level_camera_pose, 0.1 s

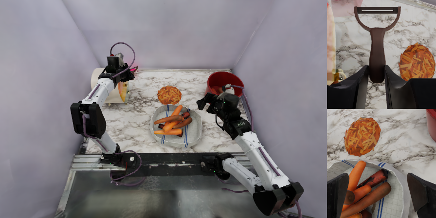R 242 623 394, -20 41 89, 93 36 4, 90. L -212 648 616, 22 56 80, 92 -39 3, 24. Camera 853, 0 87 49, 100 0 0
R561656349480541589593536504090 L447662404522556580592461503024

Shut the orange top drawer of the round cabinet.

L445661405519555582592462504000
